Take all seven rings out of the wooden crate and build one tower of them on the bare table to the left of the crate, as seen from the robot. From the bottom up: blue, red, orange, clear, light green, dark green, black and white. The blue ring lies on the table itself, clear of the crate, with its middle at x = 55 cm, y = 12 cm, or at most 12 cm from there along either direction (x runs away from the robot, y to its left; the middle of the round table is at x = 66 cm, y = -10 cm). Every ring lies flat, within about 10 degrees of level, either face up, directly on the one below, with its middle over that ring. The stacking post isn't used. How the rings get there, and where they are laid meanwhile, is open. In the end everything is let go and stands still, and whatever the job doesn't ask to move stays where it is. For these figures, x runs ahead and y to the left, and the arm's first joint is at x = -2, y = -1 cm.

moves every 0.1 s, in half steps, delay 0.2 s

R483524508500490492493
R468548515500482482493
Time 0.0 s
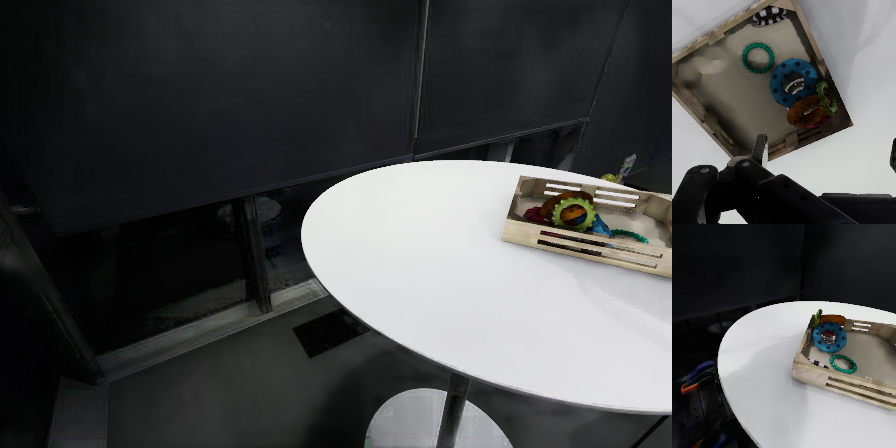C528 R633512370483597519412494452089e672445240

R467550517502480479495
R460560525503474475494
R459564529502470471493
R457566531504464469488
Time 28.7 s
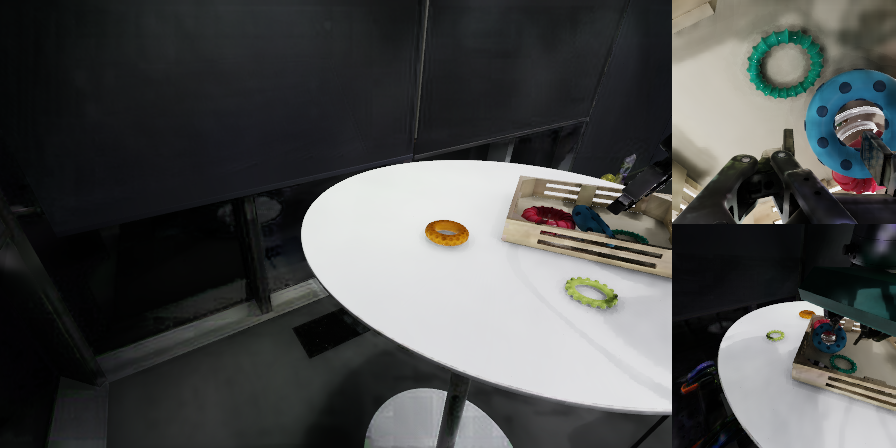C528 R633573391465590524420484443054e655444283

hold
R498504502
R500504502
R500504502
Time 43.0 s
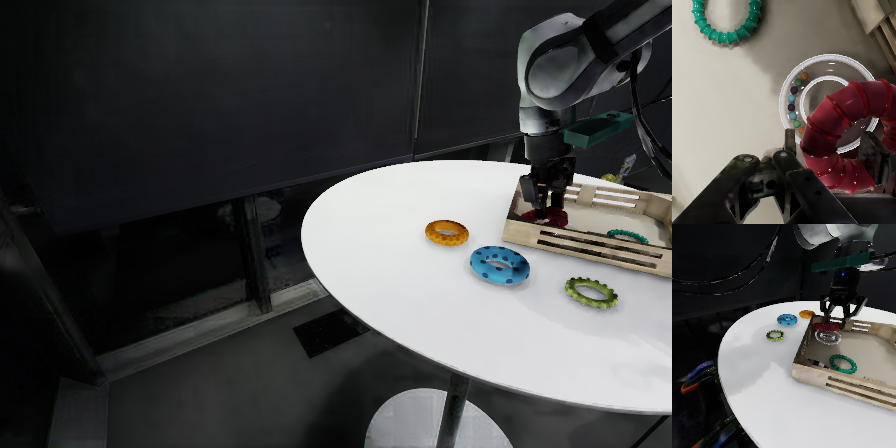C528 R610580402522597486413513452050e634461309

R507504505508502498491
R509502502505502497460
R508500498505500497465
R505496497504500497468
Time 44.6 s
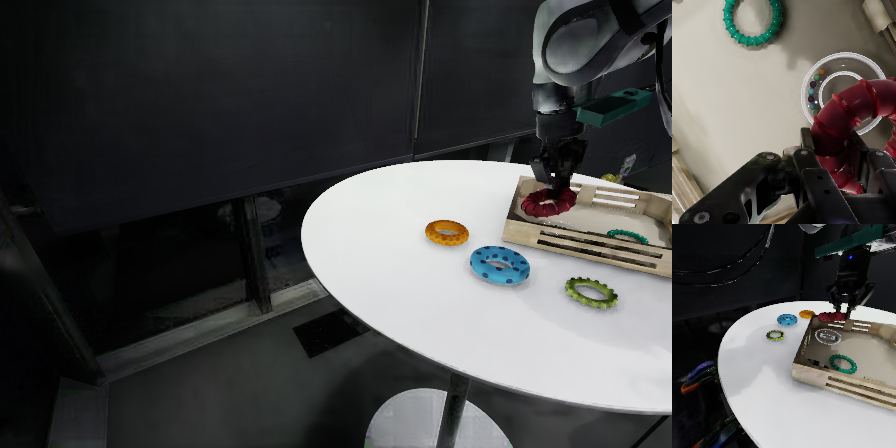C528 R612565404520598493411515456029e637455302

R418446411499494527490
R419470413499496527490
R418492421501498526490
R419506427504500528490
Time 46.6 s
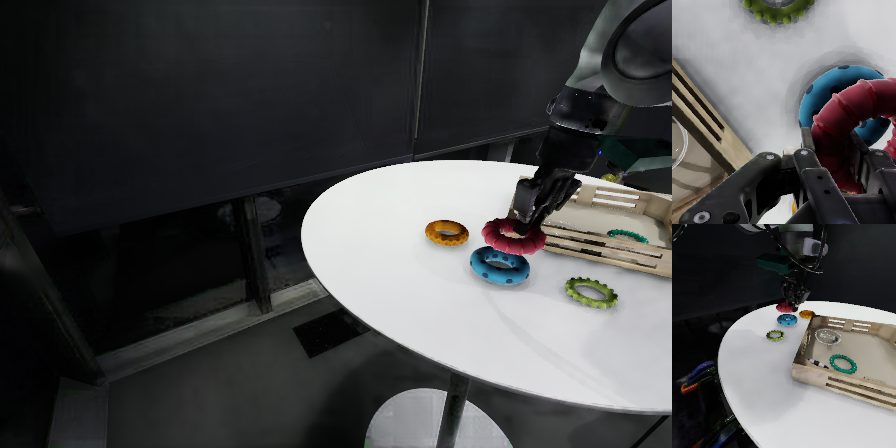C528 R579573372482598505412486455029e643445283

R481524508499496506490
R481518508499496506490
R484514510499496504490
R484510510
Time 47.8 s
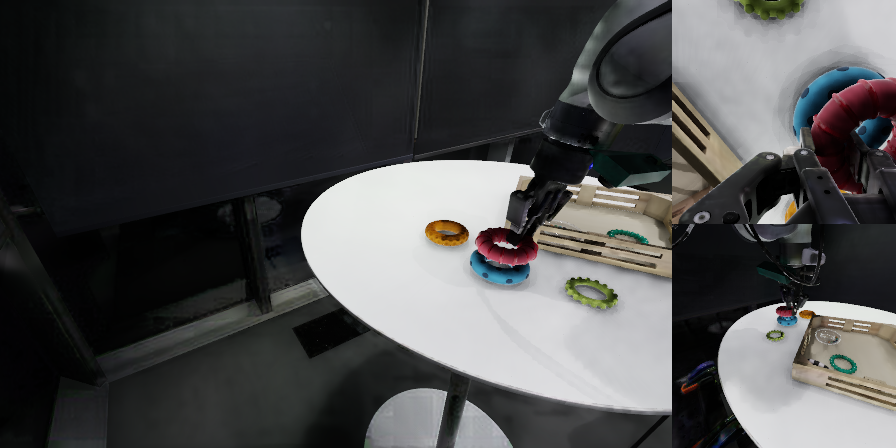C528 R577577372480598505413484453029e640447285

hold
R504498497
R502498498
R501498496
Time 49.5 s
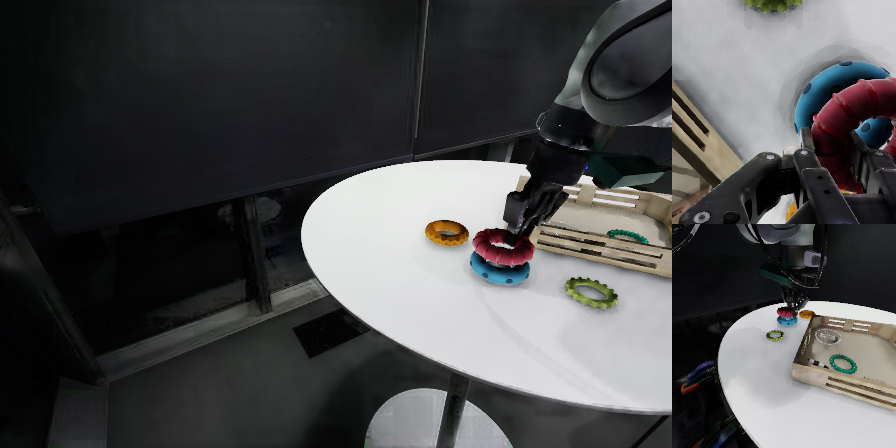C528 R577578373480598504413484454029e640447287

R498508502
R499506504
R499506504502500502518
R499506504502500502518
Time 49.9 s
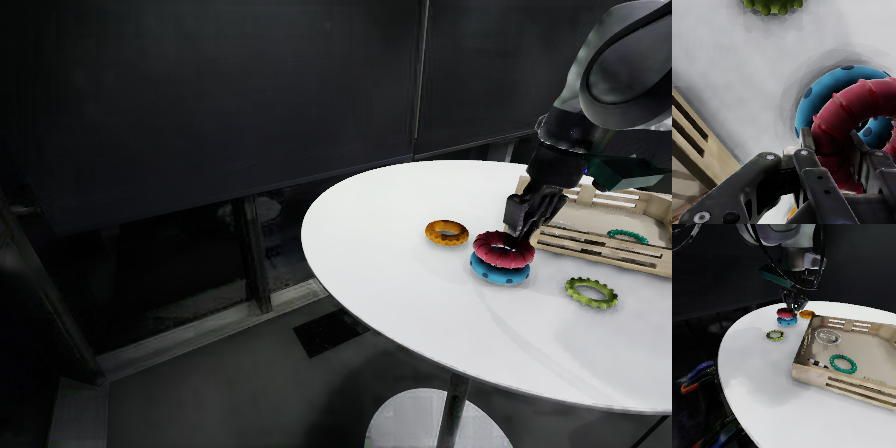C528 R577579373480598504413484454029e639447287

R499506504502500500518
R500504502502500500510
R502482500
R504460499
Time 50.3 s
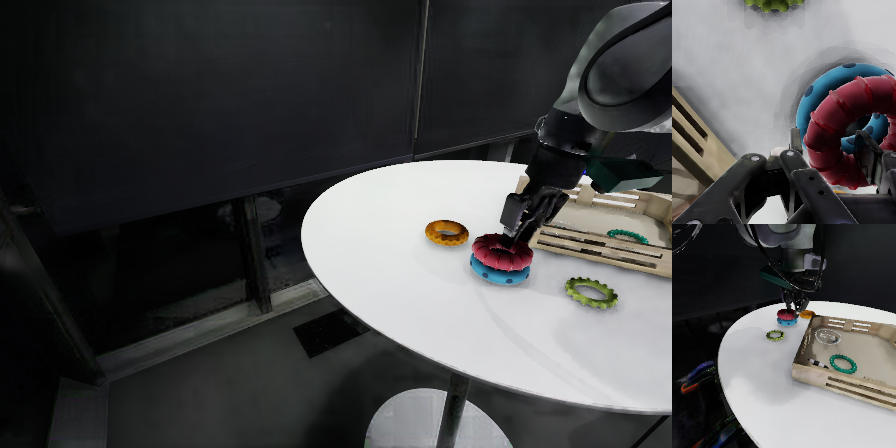C528 R576580373480598504413484454047e639448287

R498426519499500496500
R493398536498500492500
R486406558495500487500
R481428574494500483500
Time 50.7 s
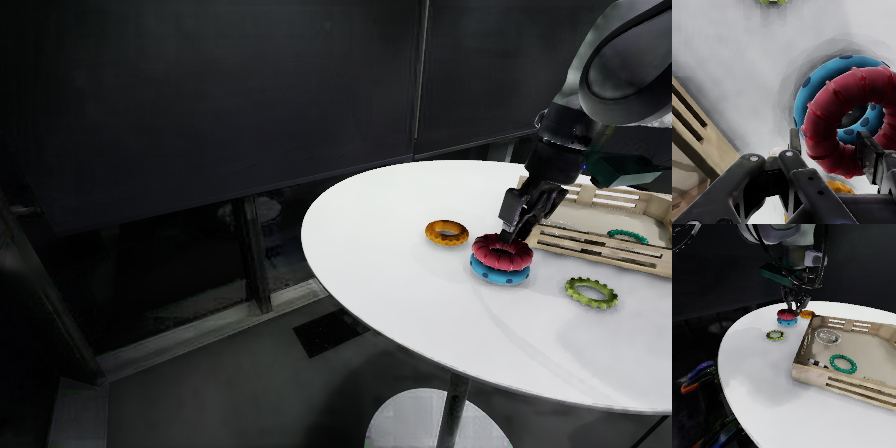C528 R575574375479598505414484452046e640447287

R477456585494502479500
R483484567494502483500
R478510572494502481500
R475526577494502479500
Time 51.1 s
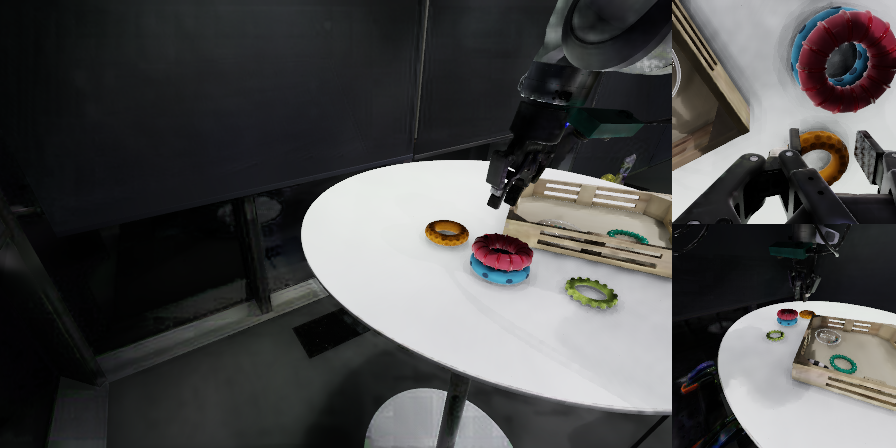C528 R571563385484599504414488451046e638449289

R472528583493502477500
R476522572496504480500
R482528561496504482505
R489530545496504482505
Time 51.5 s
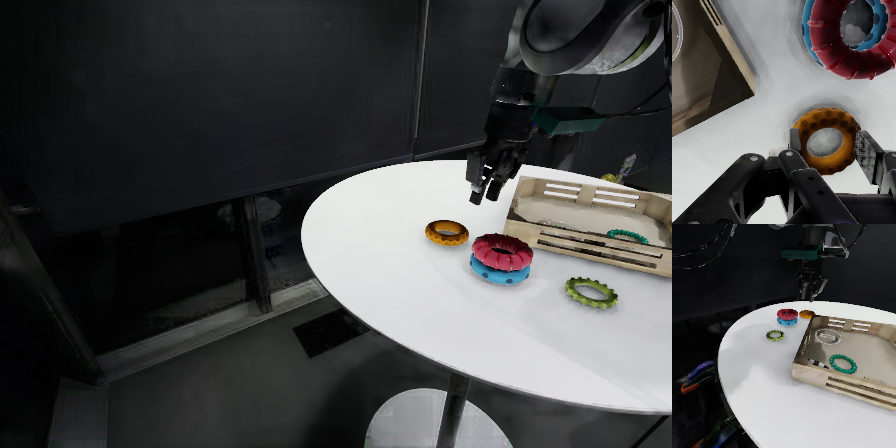C528 R567567394489599501414491450046e633454298

R493530536498504482500
R496526529499504484500
R497520525499504484500
R500514520499504486500
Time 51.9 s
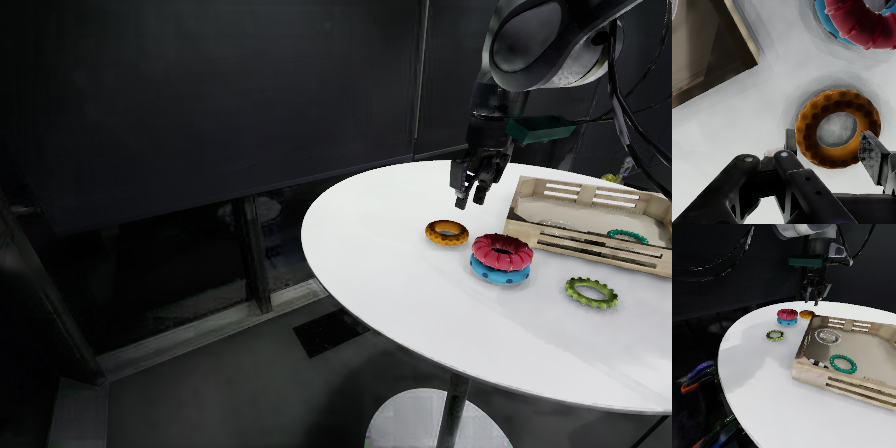C528 R564573399492600500414493450051e628460304

R502508518499504486500
R503506516501504485500
R503506516501504485500
R505506513501504485500
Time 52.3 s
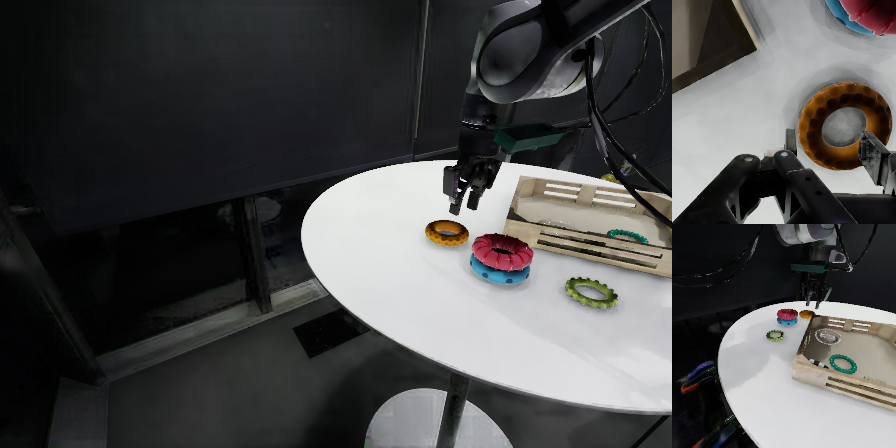C528 R563577401494600499414494449051e626463307

R506502511500504488500
R508496509500506488500
R509492506500506488500
R509490504501504487500
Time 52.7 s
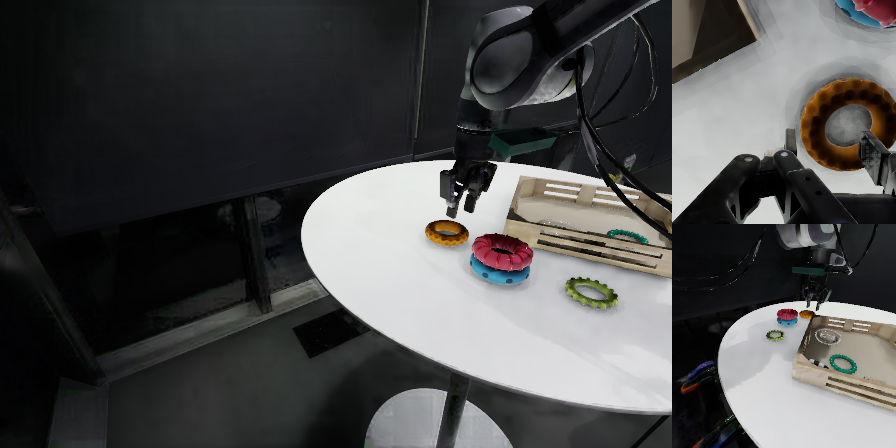C528 R563579403495600499414495449051e625465308

R509488504502504489500
R509490504502504489500
R507490503500504492500
R504494501501502494500
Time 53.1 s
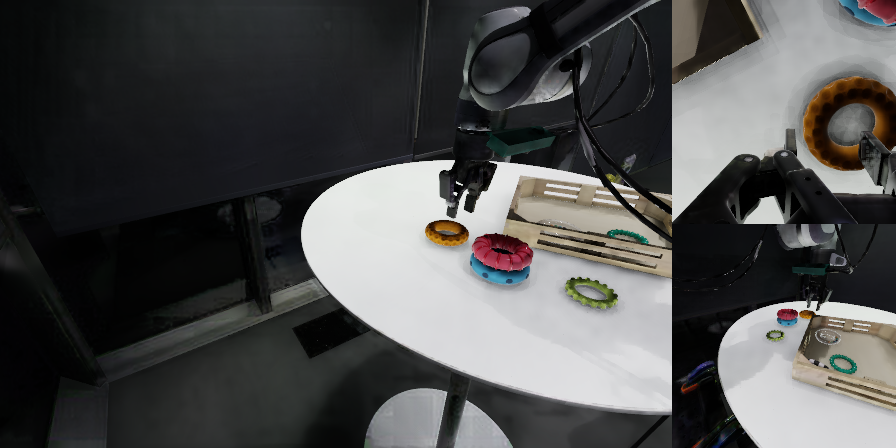C528 R563578403497600500413497450051e624465309

hold
hold
hold
hold
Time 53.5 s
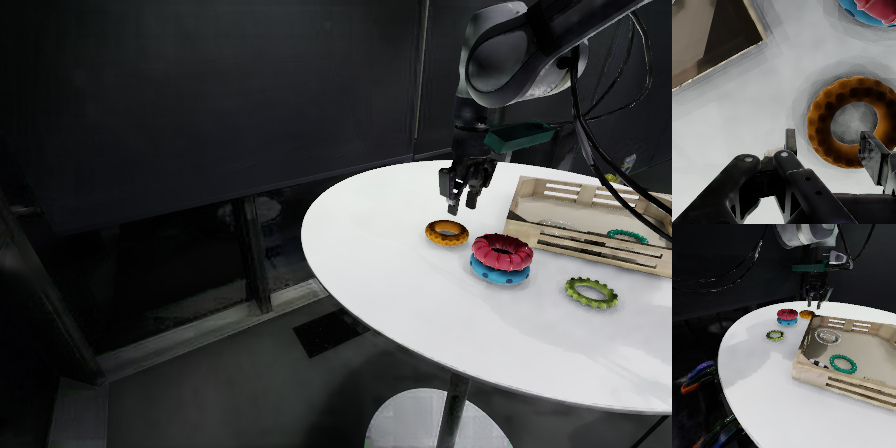C528 R564577403500600500413500451051e623466308

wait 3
R496522501
R494544501
R492560502
R491568506
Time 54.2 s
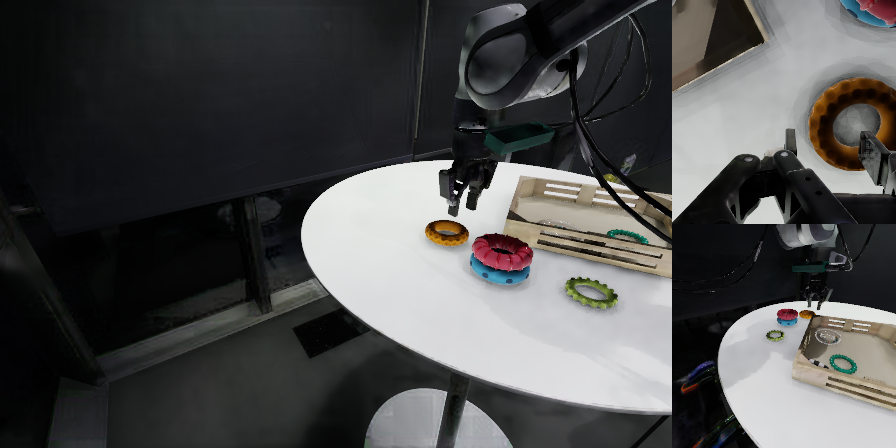C528 R564579403501600499413500451051e623467309

R489556506
R489538506
R489518506
R489506506
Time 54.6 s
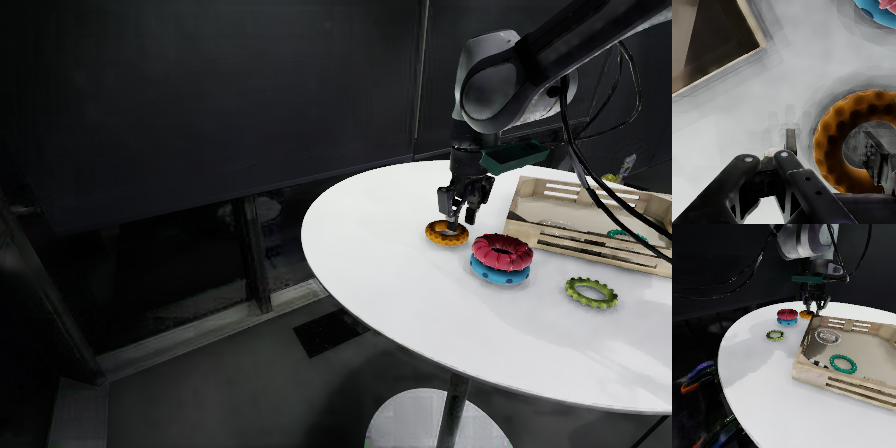C528 R565587403502600498413501451051e621469311

R489500506503502504490
R489500504503502504490
R491500504503502504484
R492502502503500504491
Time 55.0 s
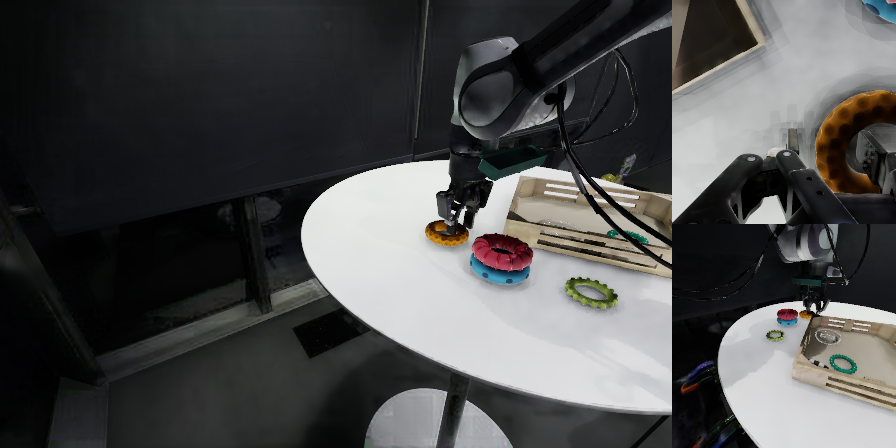C528 R564588403502600499413501451040e621470311

R492502502503500504462
R494502501501500504469
R498502498500500502471
R500502498498500502475
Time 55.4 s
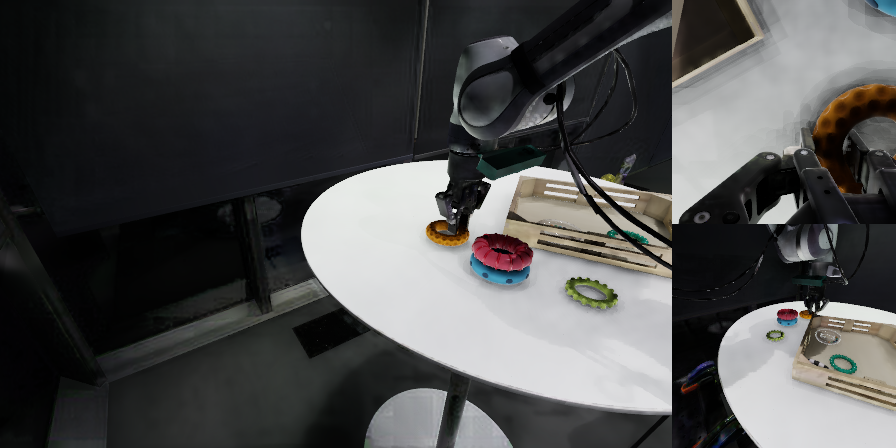C528 R563588404501600500413501451025e621470311

R499502496498500502475
R499502496498500502475
R499490496
R501480496
R506458489
R510436481
R519404461
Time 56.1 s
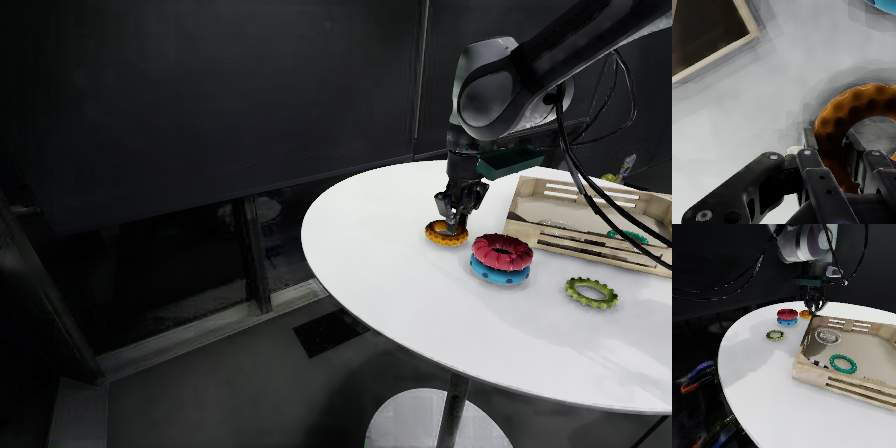C528 R563588404500600500413500451025e621469311

R530380439
R542364416
R549358402
R544394417
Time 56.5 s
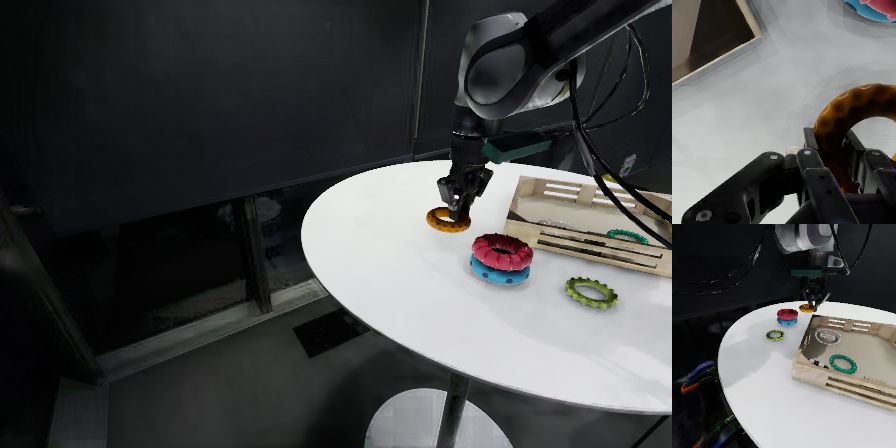C528 R563576401498600501413499451025e625464306

R548404408
R553412401497502495490
R557436390497502495490
R561456383499500494490
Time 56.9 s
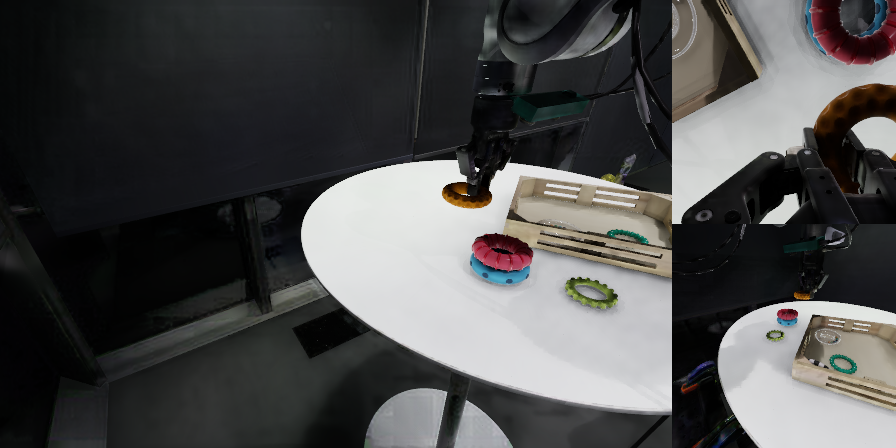C528 R567561392497600501413498451025e632454296

R560476396499500494490
R550512418499500494490
R540538445
R529552463
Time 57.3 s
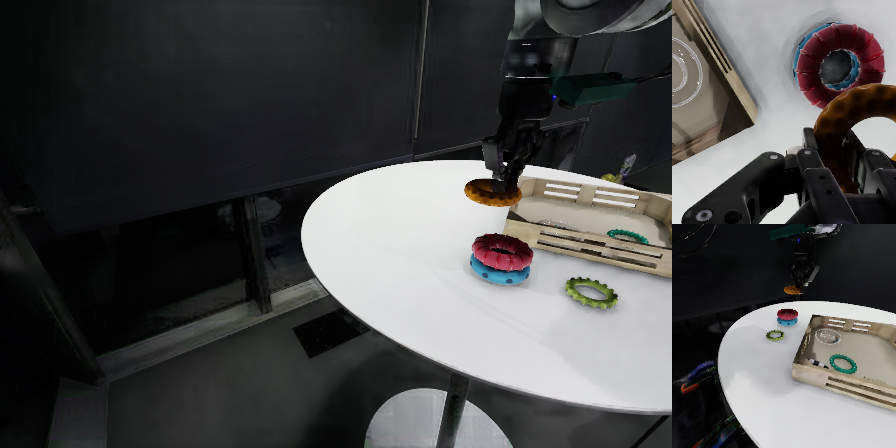C528 R572557380498600499412498452025e637448288

R521552475
R517536482
R510526490
R507522496
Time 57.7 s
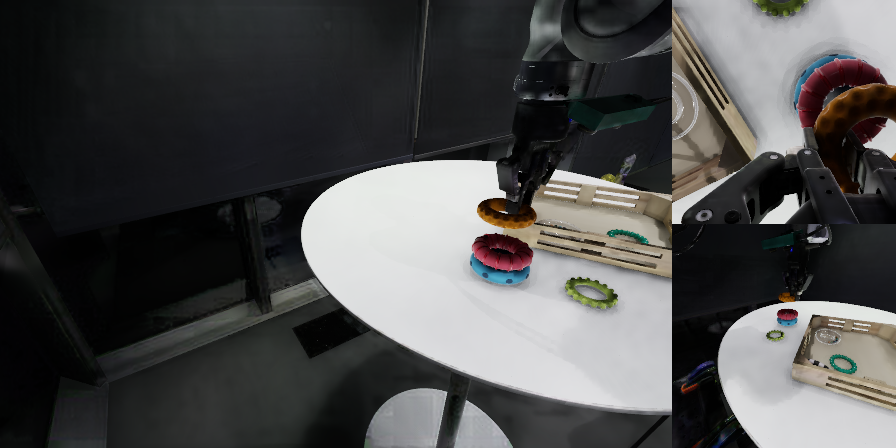C528 R576565374498600498412498452025e639447285

R506520499
R506520499
R506520499
R504518499
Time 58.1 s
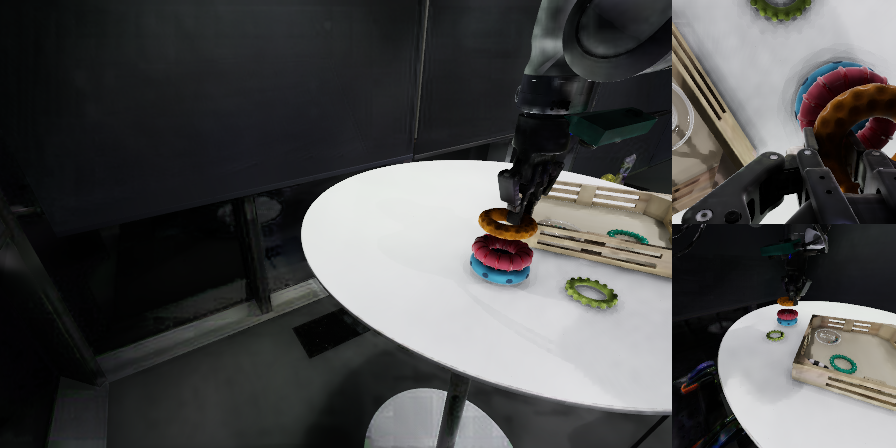C528 R576568373498600498412498452025e638447286

R504518499
R504514501
R504508501
R504502501
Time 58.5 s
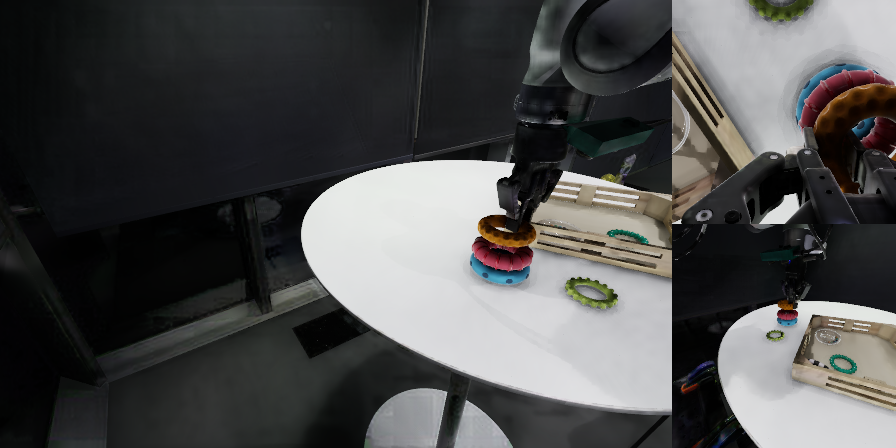C528 R576571373498600499412498452025e638448287

R504500501
R504498501
R504498499
hold
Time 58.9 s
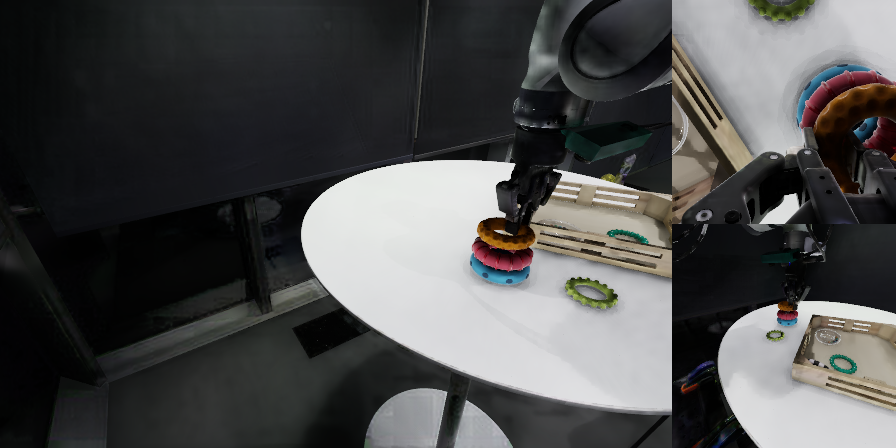C528 R576572373499600499412498452025e637448287

hold
R504498499
R504498499
R504498499
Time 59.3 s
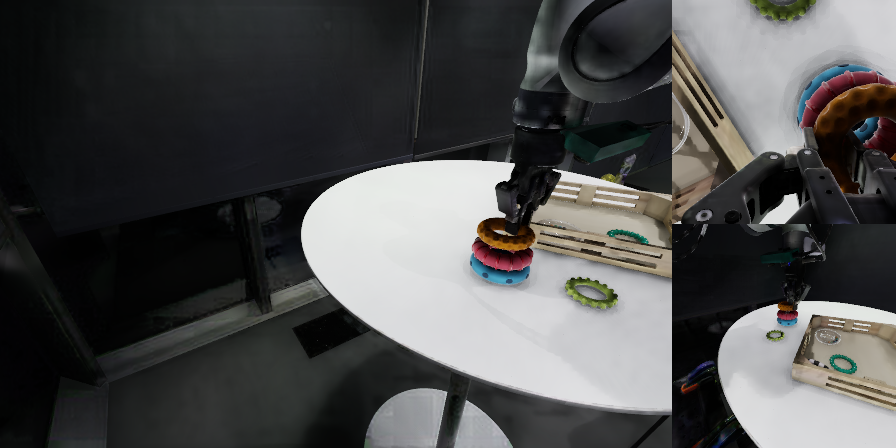C528 R576572373500600499413499452025e637448287

hold
hold
hold
hold
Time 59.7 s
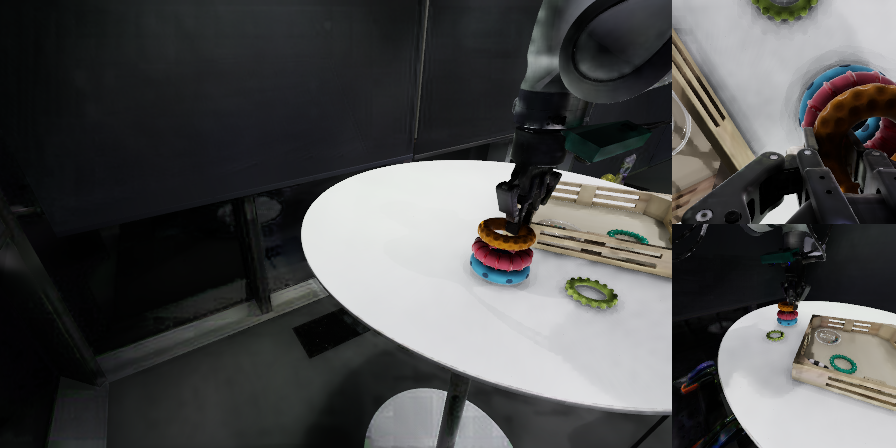C528 R577572373500600499412500452025e637448287

R498500500
R496504501
R496508501
R496512501
R496514503
R496516503
R497514505
R497512505
R495510505
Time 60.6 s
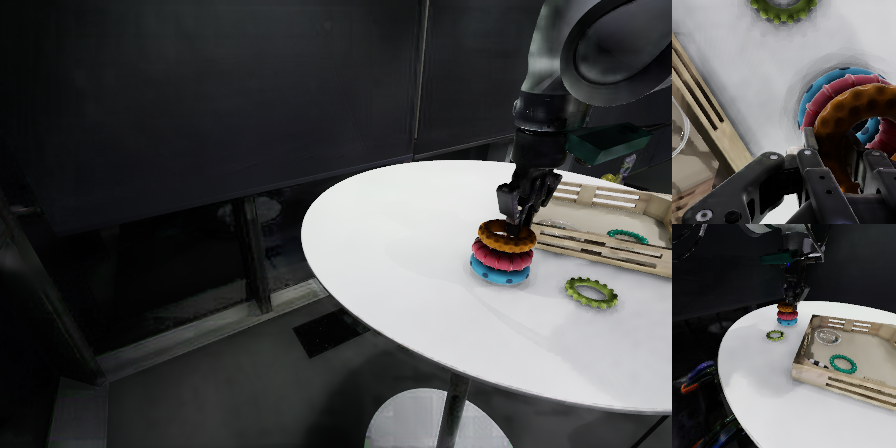C528 R577573373500600499413500451025e637448287

R495510505
R495508507500500500517
R495508507500500500517
R495508505500500500517
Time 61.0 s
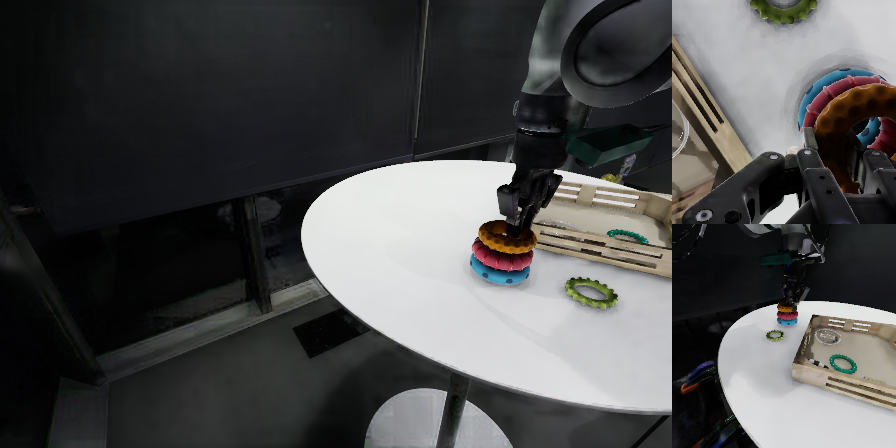C528 R577573372500600500413500451025e637448287

R495506505500500500510
R497484505
R497462505
R508426511
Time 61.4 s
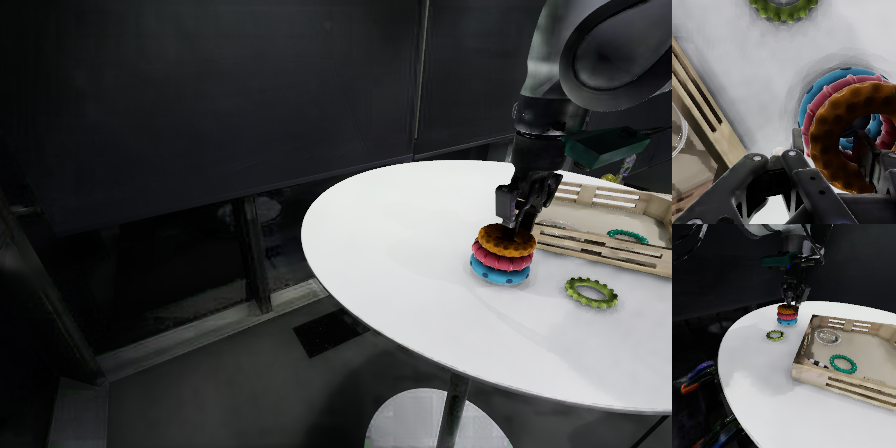C528 R577574373500600500413500451042e637448287

R525396513
R552398522
R573412528
R584434532496494499500
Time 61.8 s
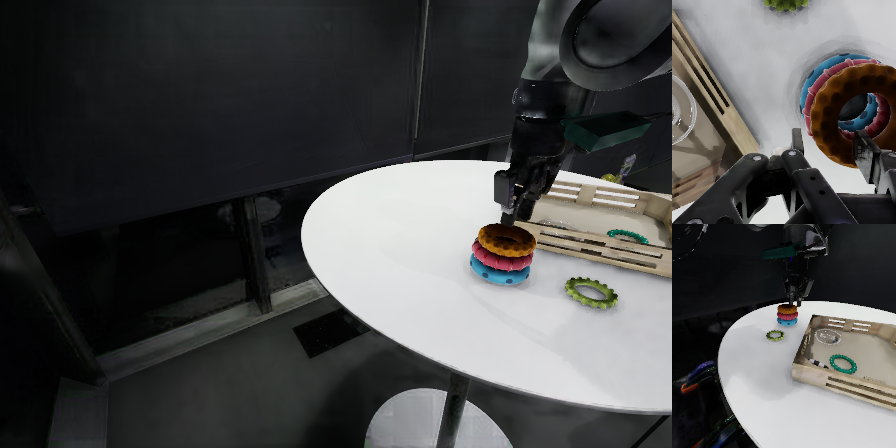C528 R577565376499600501412500453042e639447286

R591464536495494497500
R594484540495492497500
R592496540495492497500
R590508540494492499505
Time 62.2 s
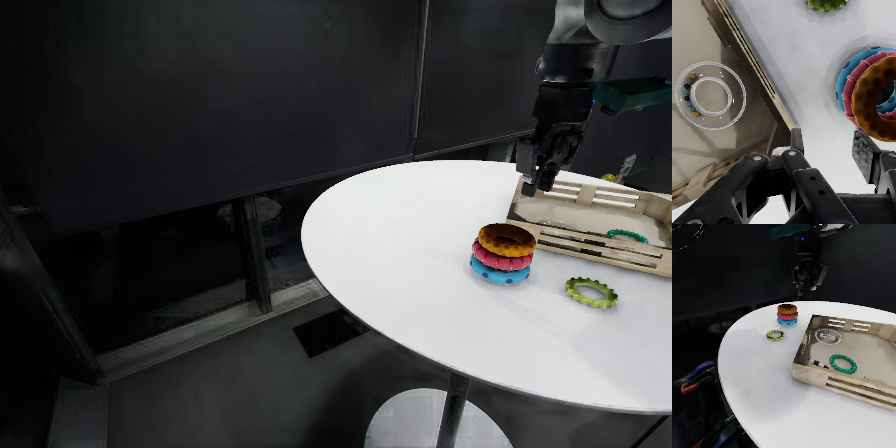C528 R589558383499600502412500453042e643446284

R586518541494494499505
R582526542494494499500
R574536544496494501500
R567542545496494501500
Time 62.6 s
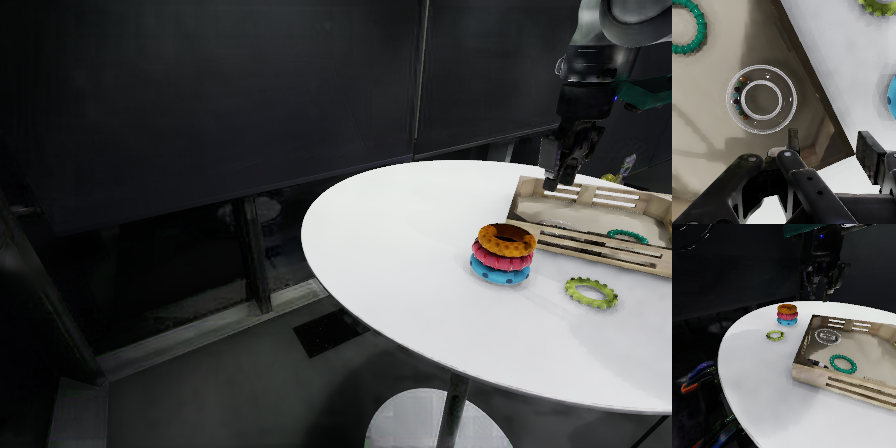C528 R603560389501600501412501452047e645446286

R558546545496494503500
R542536536496494503500
R528536529497494505500
R517534523499494506500
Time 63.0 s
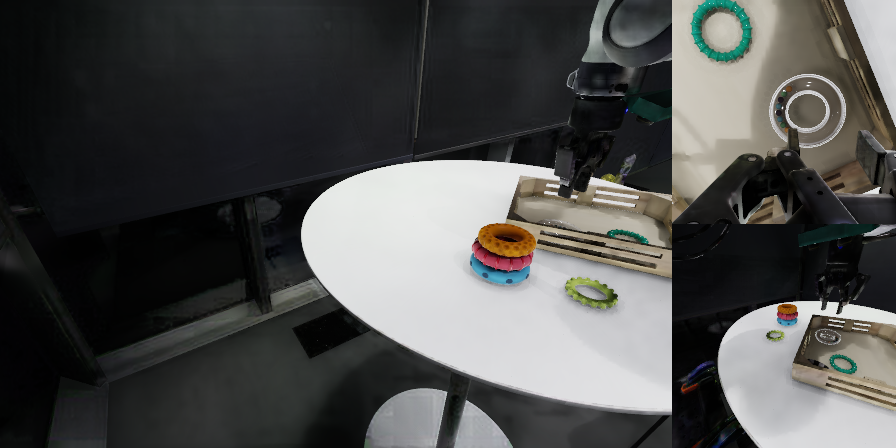C528 R613567395503600500413502452047e644448291

R510532518499496506500
R510530516499496506500
R509524512497496507500
R508520511497496507500
